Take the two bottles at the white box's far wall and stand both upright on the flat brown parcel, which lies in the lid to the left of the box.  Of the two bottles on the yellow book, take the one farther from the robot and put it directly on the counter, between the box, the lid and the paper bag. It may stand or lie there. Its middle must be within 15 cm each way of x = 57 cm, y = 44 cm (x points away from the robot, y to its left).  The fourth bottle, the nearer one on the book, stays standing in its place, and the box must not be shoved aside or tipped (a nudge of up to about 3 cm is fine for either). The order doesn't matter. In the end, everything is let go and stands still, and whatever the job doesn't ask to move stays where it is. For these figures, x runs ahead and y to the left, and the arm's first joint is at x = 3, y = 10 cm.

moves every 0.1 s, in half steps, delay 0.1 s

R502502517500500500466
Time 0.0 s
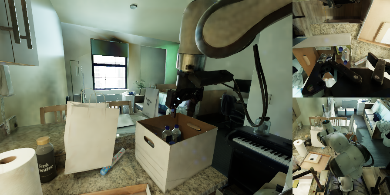C511 R535539364501598521410510457088e623451272

R505506534500500500466
R510512568499498502468
R515516598499496502478
R520524634499496502486
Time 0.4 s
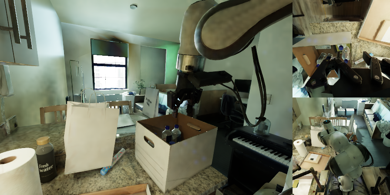C511 R536539370499597522410509457058e620450274

R522530658499494502495
R522534674499492502500
R518532683498490504500
R515532688498490504500
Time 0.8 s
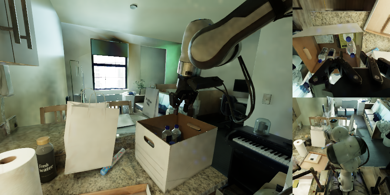C511 R541544395495597524411506455053e610443288

R513534692497490505500
R512538693497488505500
R513542696498488504500
R511552695498488504500
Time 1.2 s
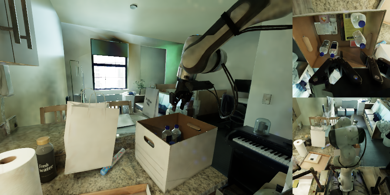C511 R544548420490596524413503451053e602439309

R508560693500490504500
R501576685499490506500
R496590681499492506500
R490604659498494504500
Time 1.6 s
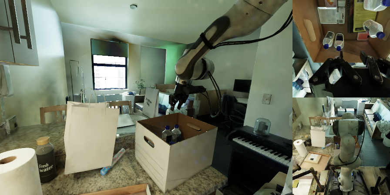C511 R546558444487596524415501447053e594442332

R487612642
R480612612
R478608590
R478594568
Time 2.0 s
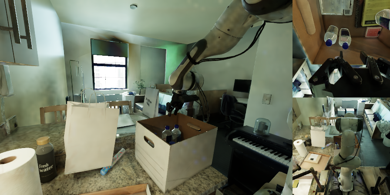C511 R545573457487596523416501447053e588448349

R480580555
R482560543
R484544535
R486524527
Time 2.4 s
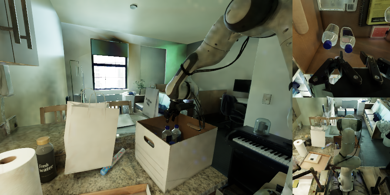C511 R544585462487597523416502446053e585455358

R488510523
R490502520
R492498516
R493498514
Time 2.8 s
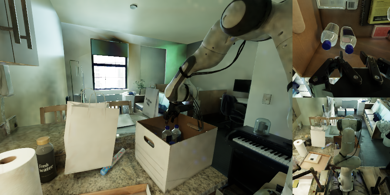C511 R543586463487596523416501446053e584456360

R493498514
R495500513
R498502508
R500502504
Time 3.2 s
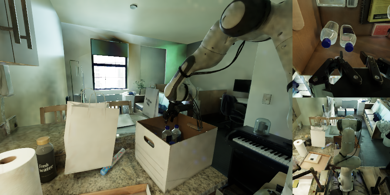C511 R542586464486596523416501446053e584457361

hold
hold
hold
hold
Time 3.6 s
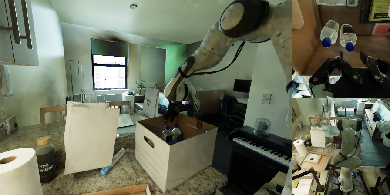C511 R542586464486596523416500446053e584458362

hold
R499520502
R495542506
R494560508
R491570513
R494558512
R495542513
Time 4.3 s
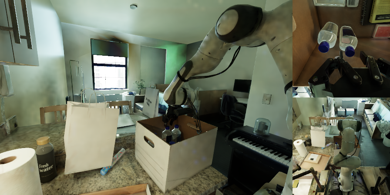C511 R542595464486597522416500446053e583461365

R496522512
R497506510
R498500508504500502496
R499498506
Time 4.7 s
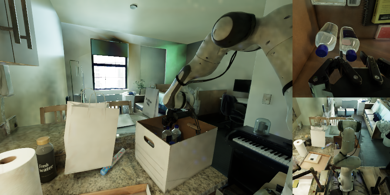C511 R541598465486596522416500446051e582463368

R500498504502500501489
R501500503502498501493
R499500502502498501460
R499502502502500501460
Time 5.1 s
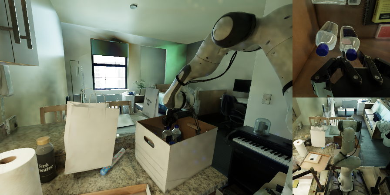C511 R541597466485596523416500446035e582463368

R500502500500500500460
R501502498500500500469
R501502498500500500470
R501502498500500500470
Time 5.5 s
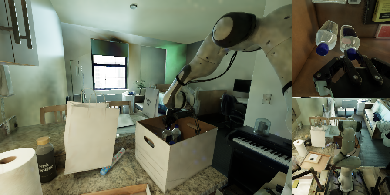C511 R541597466485596524416500446030e582463368

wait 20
R502490488
R505478478
R506452458
R507426443
R497382433
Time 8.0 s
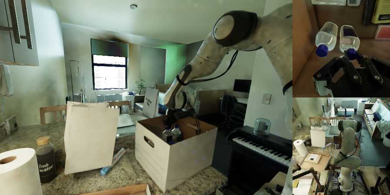C511 R542596463485596523416500445030e583460364

R487346430
R475316426
R465300423
R464294423497500496490
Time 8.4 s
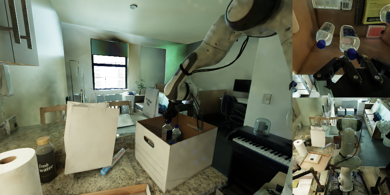C511 R538576456483596523417499444030e586451352

R467296424498496495490
R470304424500492496490
R470310424500488496490
R456328412500484496490
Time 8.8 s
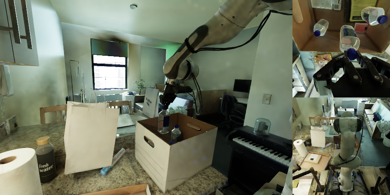C511 R530549447481596522420498440030e591442335

R441342402500482496490
R419368386501478494490
R408388378501476494490
R399418369500476496490
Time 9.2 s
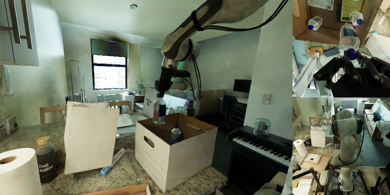C511 R517530431479596520429499430030e595439322

R396438365500476496490
R395458364500474496490
R396470362500474496490
R397478361499474497490
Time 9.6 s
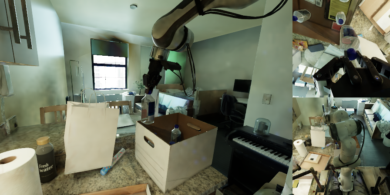C511 R496525408476596516444500417030e595438315

R397480361499474497490
R397478361499474497490
R394476362498474499490
R390478364498474499490
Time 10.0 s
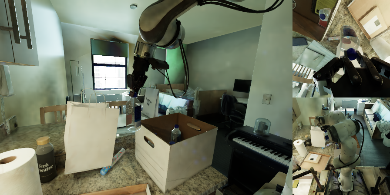C511 R480525386475596512459501409030e593438313

R384480368498474499490
R379494372498476499490
R375508376498478499490
R376532386499480497490
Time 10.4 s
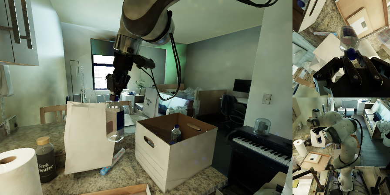C511 R465526366473596507472499404030e589439314

R378552396501480498490
R384580411503482499490
R390602421503484499490
R403624434504488502490
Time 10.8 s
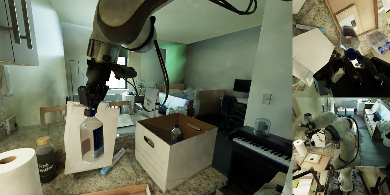C511 R450538348473596503485499401030e579442320

R411638442504490502490
R421640452
R425640457
R432628469
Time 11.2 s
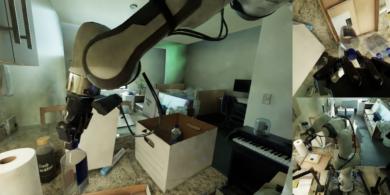C511 R442562338473596501491498400030e566449328

R440620478
R451604490505504503490
R457592500505504503490
R465574507505504503490
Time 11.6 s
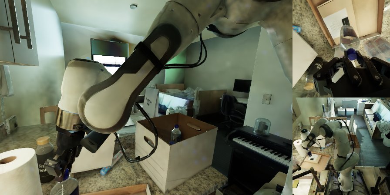C511 R437583333474596499491497400030e554458333

R469562511508504502490
R471544512508504502490
R474530511508504502490
R474510511507504504490
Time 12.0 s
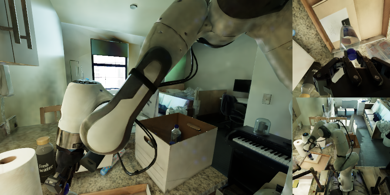C511 R436591333474596499491497400030e549463335

R481506510508504502490
R481506510508502502490
R481506510508502502490
R483506511508502502490
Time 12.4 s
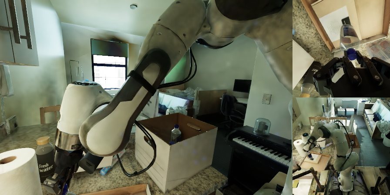C511 R436591333473596500491497400030e548463334

R483506511508502502490
R486506509506502501490
R488506510
R488506510
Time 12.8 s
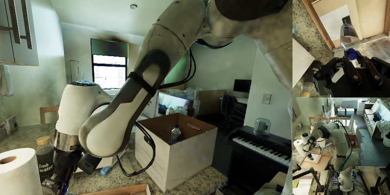C511 R435591333473596501491498400030e548463334

R490506511
R491506509504502500524
R491504509504502500524
R491504509504502500524
